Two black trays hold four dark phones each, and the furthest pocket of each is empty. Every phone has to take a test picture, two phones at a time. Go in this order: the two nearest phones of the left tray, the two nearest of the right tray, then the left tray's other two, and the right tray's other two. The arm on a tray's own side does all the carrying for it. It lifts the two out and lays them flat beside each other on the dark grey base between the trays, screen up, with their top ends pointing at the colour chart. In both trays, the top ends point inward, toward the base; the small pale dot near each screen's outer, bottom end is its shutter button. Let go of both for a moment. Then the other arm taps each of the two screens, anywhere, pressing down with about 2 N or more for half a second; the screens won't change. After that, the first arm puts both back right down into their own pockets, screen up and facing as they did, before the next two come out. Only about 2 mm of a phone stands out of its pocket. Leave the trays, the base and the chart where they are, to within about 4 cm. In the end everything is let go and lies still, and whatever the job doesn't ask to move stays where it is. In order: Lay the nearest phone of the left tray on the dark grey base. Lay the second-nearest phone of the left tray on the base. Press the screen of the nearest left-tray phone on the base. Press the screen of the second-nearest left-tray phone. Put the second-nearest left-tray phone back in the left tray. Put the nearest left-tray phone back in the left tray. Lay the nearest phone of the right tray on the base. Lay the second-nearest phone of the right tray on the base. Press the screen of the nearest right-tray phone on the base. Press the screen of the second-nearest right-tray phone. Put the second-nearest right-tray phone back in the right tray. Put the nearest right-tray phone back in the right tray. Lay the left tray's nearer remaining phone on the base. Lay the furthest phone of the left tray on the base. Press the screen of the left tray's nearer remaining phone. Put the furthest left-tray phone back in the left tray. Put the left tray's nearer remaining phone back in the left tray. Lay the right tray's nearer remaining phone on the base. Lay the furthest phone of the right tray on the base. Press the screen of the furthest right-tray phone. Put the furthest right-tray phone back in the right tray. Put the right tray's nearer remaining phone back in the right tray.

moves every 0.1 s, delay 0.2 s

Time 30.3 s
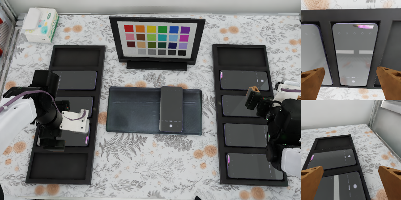C565 R591692343519540590598501479098 L428705316502600504500504400091

L497508497
L497508496
L497508496
L497506496
L498502499
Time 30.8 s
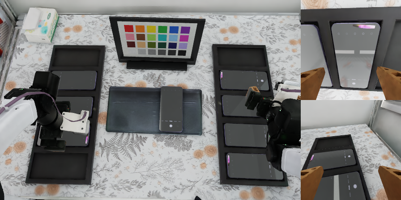C565 R591692343519540590598501479098 L428707316502600504500504400091

hold
hold
hold
hold
hold
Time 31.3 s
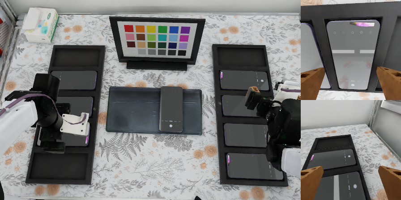C565 R591692343519540590598501479098 L427708316501600505499505400091

L500501501
L499502501500499499500
L499503501
L500505500498499499500
L501506499
L502506498
L502506498497500500500
L502506498497500500500
L501507498496500500500
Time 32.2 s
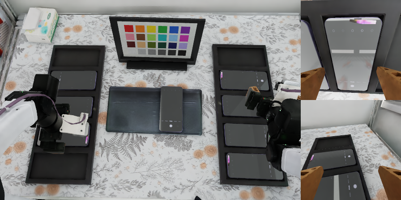C565 R591692343519540590598501479098 L426709315501600504500504400091

L502506498497500499500
L502506498497500499500
L501505498
L502506498497500500500
L502507498497500500500
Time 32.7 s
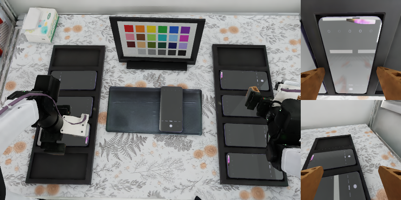C565 R591692343519540590598501479098 L426711315501600501500501400091

L502507497496500500500
L500500500500500500500
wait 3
L500500500500500500472
L500500500500500500472
L500500500500500500485
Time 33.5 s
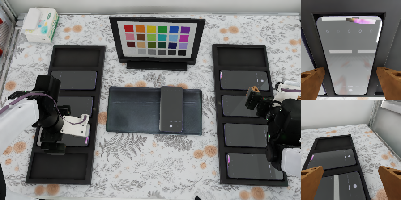C565 R591692343519540590598501479098 L426711314501600500500500400079

L500500501500500500489
L500500501500500500489
L500500501500500500489
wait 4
L500495503502500500490
L500491505505500500490
L500485507507500500490
L500480508509500500490
L500472509510500500490
L501467508510500500490
L505467508507496500490
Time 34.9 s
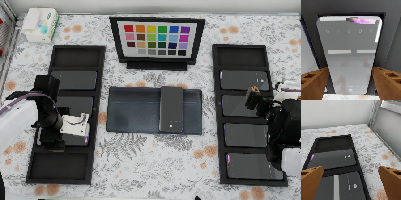C565 R591692343519540590598501479098 L426709315501600505500505400075

L510468508504493499490
L521471510502485499490
L530473511501479498490
L536479511499474497490
L535484510498470497490
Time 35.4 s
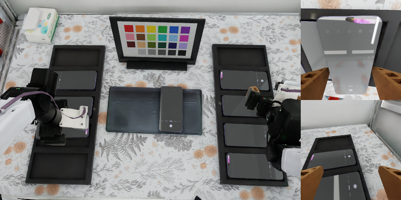C565 R591692343519540590598501479098 L430700320500599512508511401075

L534490510497467498490
L534491509497467498490
L534491511497466498490
L534491512498466498490
L535491511498466498490
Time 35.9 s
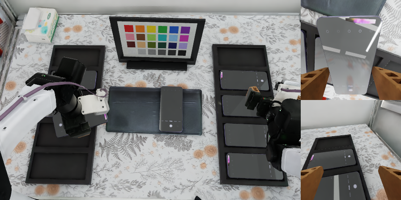C565 R591692343519540590598501479098 L444699324500600509540508409075

L535492510498467498490
L535492510498467498490
L535492510498467498490
L535492510498467498490
L536492509498468498490
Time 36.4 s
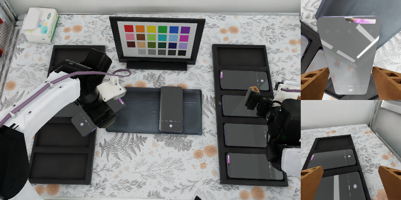C565 R591692343519540590598501479098 L458699330500600507570505428075

L536492508497468498490
L536492507497468498490
L536494507497468498490
L536496506497468498490
L536498505496468498490
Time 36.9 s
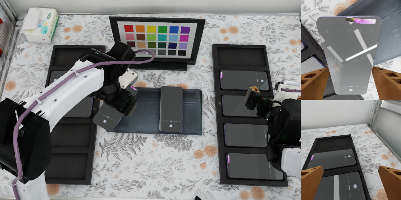C565 R591692343519540590598501479098 L471699336500600506590503457075

L536500504496469498490
L527498500496476498490
L521499497496481498490
L518501496496484498490
L515505496497488498490
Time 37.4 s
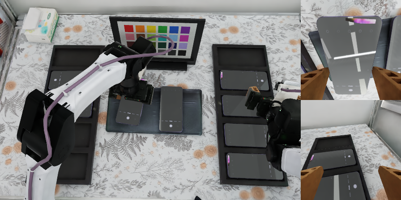C565 R591692343519540590598501479098 L482701340500600504599501487075

L513508494498492498490
L510508493498496498490
L510509494499497498490
L509510495
L510510496
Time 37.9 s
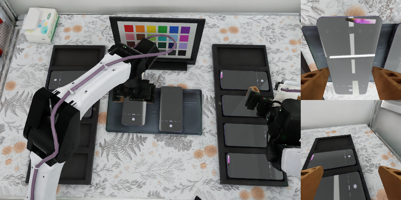C565 R591692343519540590598501479098 L483704340499600502600501496075

L510510496
L510511496
L509510495
L509507495
L509505495
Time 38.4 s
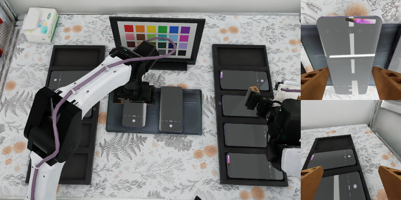C565 R591692343519540590598501479098 L483707340499600503600501497075

L510503496
L509503495
L509503495
L509502495
L508502495
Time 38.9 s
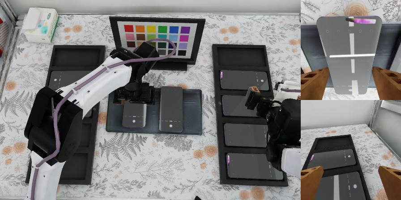C565 R591692343519540590598501479098 L483708340500600503600500497075

L506501496
L502500499
hold
hold
hold
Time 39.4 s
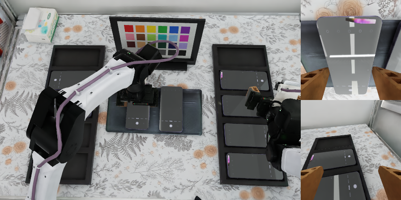C565 R591692343519540590598501479098 L485709339501600502600499497075

L498506500499500501490
L498512498497500502490
R494499500499497499500 L497515498497500503490
R488498499497494498500 L497515497496500503490
R476497498494487496460 L497511498498500502490
R465494497491481494460 L497512498497500502490
R457491498490476492460 L497510498498500502490
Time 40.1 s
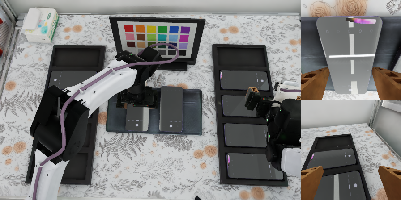C565 R589693342517543589598499482080 L485712338499600499600501497075

R455490499490475492460 L498507499
R455496497488474491460 L498507499498500502517
R455501494487474491475 L498507499498500502517
R455502493486474491490 L499499501500500500513
R455501492487474491500 L501487503503500499500
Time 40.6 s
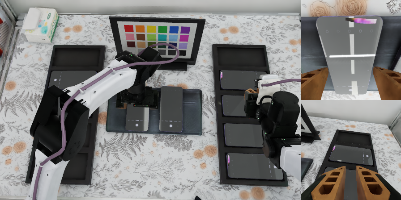C565 R573690343494552585599491512007 L485713338499600498600501497091

R456500492487474491500 L502477505505500497500
R457502491487474491500 L503468507507500496500
R457506490486474491500 L504458508509501495500
R457510488484474491500 L504450509511501493500
R457512487483474490500 L492453506509500494500
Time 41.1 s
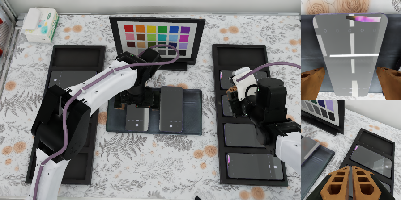C565 R556688343475563574589485543002 L485712338499600499600501497091

R458510486484474490500 L480460502506500496500
R463509486486477492500 L466472497503501499500
R469510485486480493500 L454482496
R474510486487482493500 L449485496500502501500
R481509487489486494500 L461484498502503500500
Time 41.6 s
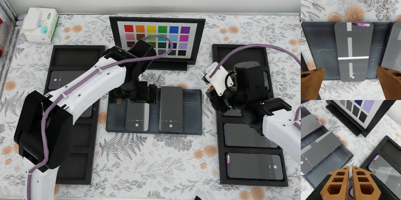C565 R541689343463575555571485568002 L479702338503600504600497499091

R480508488490486495500 L464482499503504499500
R479507487489485495500 L463481497503504499500
R475507489489484495500 L456481496502504499500
R479506489490486496500 L463482499503503499500
R480509487490486495500 L462483497502504500500
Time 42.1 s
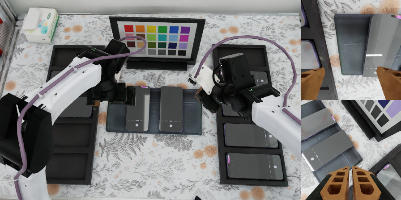C565 R532689342460581542558487580002 L463701336501600502600499500091

R479512486489485495500 L462484494501505500500
R476514487488484494500 L456485492501505500500
R480512486489486495500 L461484493501504500500
R479517485488485495500 L468484493501504500500
R478520484488484494500 L475484493501505501500
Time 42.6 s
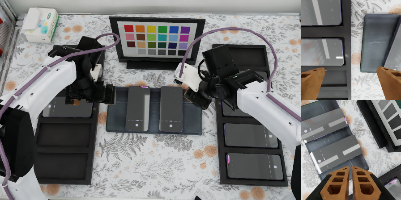C565 R524691342458586530544490589002 L447699336501600501600499501091

R476522485488483494500 L477485490500504501500
R484518484489487495500 L481486490499503501500
R491517484490490497500 L487487490499503501500
R495517486492493497500 L492488490499503501500
R495518488492494498500 L493488490499503501500
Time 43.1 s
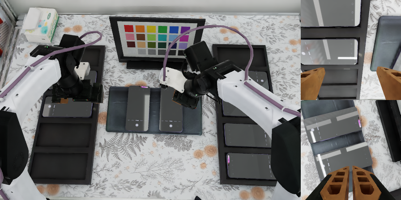C565 R516697341459589518530495595002 L441698337501600502600499500091

R494518489493494498500 L493488491
R494515490493495498500 L493488491
R493512491494495499500 L494489492
R493511492494495499500 L495493495
R494513491494495499500 L497498497
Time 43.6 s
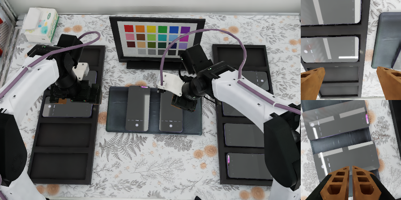C565 R515702340460591513526497596002 L440695335501600502600499497091

R495511492495496499500 L499501499
R495509491495497500500 L500502500
R496506492495497500500
R496506492495497500500 L500502501
R496506492495497500500
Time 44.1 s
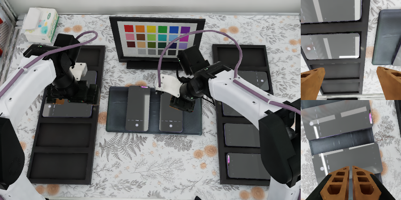C565 R514704340461591512524498597002 L440694334501600501600499497091

R497506493495497500500
R498505493496498500500
R499502494497499500500
R500501495
R501500496
R501500497
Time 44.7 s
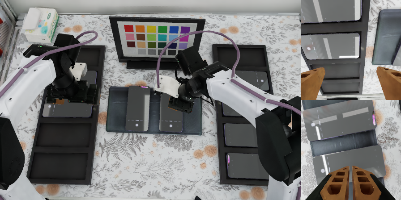C565 R513705339459591509522500597002 L440694334501600501600499497091

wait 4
R500505501
R500510502
R500512502
R501515501
R500516502
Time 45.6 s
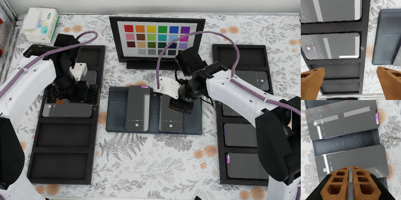C565 R513706338460591507522502597002 L440694334501600501600499497091

R500515502
R501516502
R501516501
R501516501
R501515501
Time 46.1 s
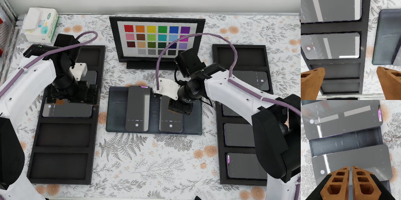C565 R513708338460592507522502597002 L440694334501600501600499497091

R501512501
R501511500
R501510500
R502510500
R501509500
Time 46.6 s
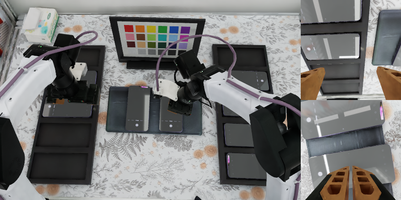C565 R513710338460591507522502598002 L440694334501600502600499497091

R501509500
R501508500
R501505501
R501505501
R501505501
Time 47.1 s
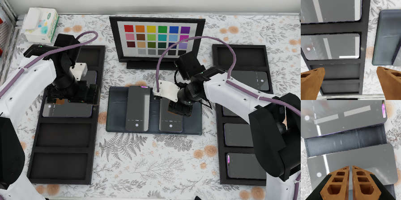C565 R513711338460591507522502598002 L440694334501600501600499497091

R501505501
R501505501
R501492501
R501479501
R492473501
R483467502
R469468502
R461475500
R465486498498502498500
R467498498497504496500
R471503500497505495500
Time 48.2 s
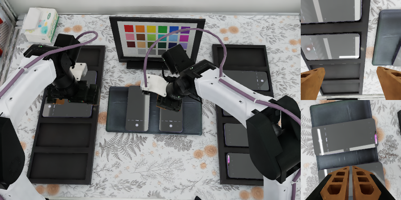C565 R499702339456589509518499598002 L440694334501600501600499497091

R471502501498505496500
R483499502499505497500
R488502503500505497500
R492505505500505497500
R490507506500504497500
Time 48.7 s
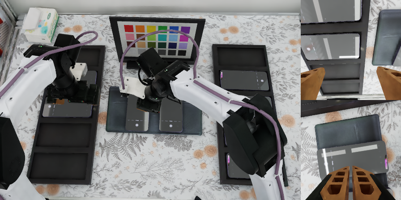C565 R488705338458591506518502598002 L440694334501600501600499497091

R491506505501503498500
R494503505501503498500
R497501507502503499500
R498502509503504499500
R498502510503503500500
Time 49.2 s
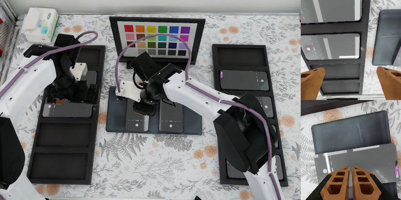C565 R486710337460592503519505598002 L440694334501600501600499497091

R498502509503503500500
R499504508503503500500
R500505507503503499500
R501506506502503499500
R502506505502503498500
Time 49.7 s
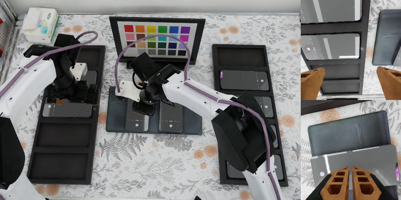C565 R485711338459591505520503598002 L440694334501600501600499497091

R502505504501503498500
R502504504501503498500
R502504504501503498500
R502504504501503498500
R502504504501502498500
R502504503
